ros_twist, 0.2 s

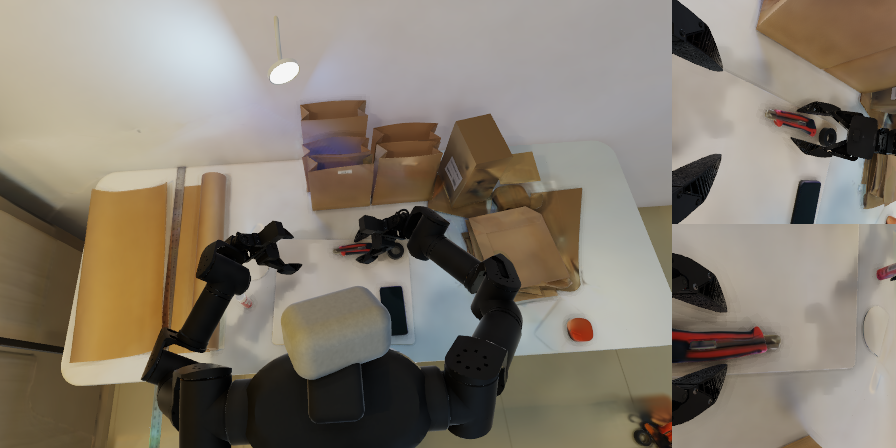R 466 -89 23, -1 58 -82, 100 0 -1, 62. L 444 102 114, 17 -64 -74, -97 -26 0, 92. Camera 19 -11 1317, 39 -1 -92, -6 -100 -2

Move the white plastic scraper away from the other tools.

right_twist: {linear: {x: 0.000, y: 0.001, z: 0.056}, angular: {x: 0.00, y: 0.00, z: 0.00}}
right_gripper: {position: 0.065}
left_twist: {linear: {x: 0.000, y: 0.000, z: 0.000}, angular: {x: 0.00, y: 0.00, z: 0.00}}
left_gripper: {position: 0.092}
